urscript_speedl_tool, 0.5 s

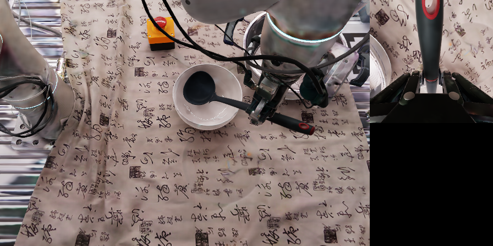R 172 596 256, 6 100 -3, -61 1 -79, 23. Camera 723, -1 93 37, 100 1 0

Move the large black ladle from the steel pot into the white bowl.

speedl(in_tool([-0.014, 0.002, 0.026, 0.00, 0.11, 0.01]), a=5)
rq_move(254)
